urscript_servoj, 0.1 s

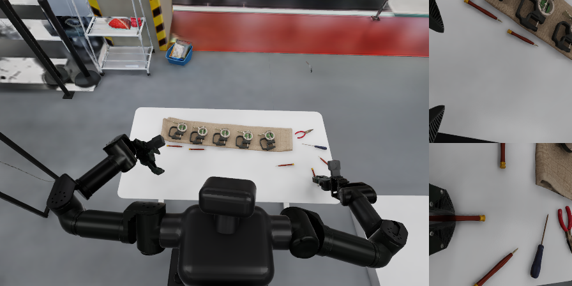R joints 31 -72 -7 -95 -64 26 8, 393 -521 14, 57 10 -82, 17 -99 0, 10. L joints -41 81 -50 -119 33 43 -48, 399 299 131, 15 -40 -91, -94 -35 -1, 96. Camera -153 37 1304, 50 0 -86, 2 -100 1
servoj([0.5347, -1.2577, -0.1283, -1.6513, -1.1232, 0.4598, 0.1357]) # right
rq_move(230) # right
servoj([-0.7123, 1.4062, -0.8723, -2.0831, 0.5723, 0.7554, -0.8376]) # left
rq_move(0) # left

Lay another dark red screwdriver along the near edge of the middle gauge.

servoj([0.5315, -1.2577, -0.1249, -1.6491, -1.1224, 0.4578, 0.1375]) # right
rq_move(255) # right
